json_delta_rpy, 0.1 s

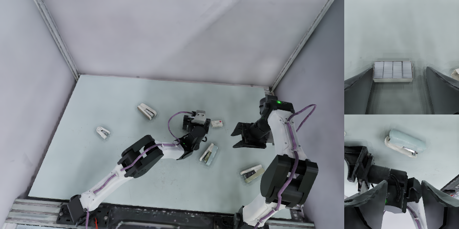R 313 -283 158, 0 21 -98, -100 -5 -1, 49. L 490 -135 19, 98 -11 -14, -10 -99 3, 75. Camera -84 -28 938, 54 2 -84, 7 -100 2

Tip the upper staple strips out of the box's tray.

{"right": {"grip": 0.57}, "left": {"rotation": {"roll": 0.2, "pitch": -0.1, "yaw": 0.0}, "grip": 0.81}}
